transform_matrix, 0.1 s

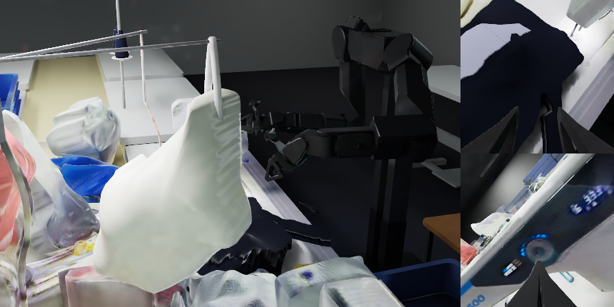R 446 -273 185, 100 -10 -1, -7 -71 -70, 0. L 495 308 200, 42 -49 -76, -77 -64 0, 44. Camera 1052 1840 859, -25 -91 -34, -96 27 0
right matrix: -0.062 -0.074 0.995 0.446 -0.699 -0.708 -0.096 -0.273 0.712 -0.702 -0.008 0.185; gripper: 0.000
left matrix: 0.488 -0.767 0.416 0.495 -0.587 -0.642 -0.493 0.308 0.645 -0.004 -0.764 0.200; gripper: 0.044

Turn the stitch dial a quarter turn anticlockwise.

right matrix: -0.062 -0.075 0.995 0.448 -0.701 -0.706 -0.097 -0.273 0.710 -0.704 -0.008 0.186
left matrix: 0.483 -0.771 0.416 0.494 -0.590 -0.637 -0.496 0.307 0.647 -0.005 -0.762 0.201; gripper: 0.045
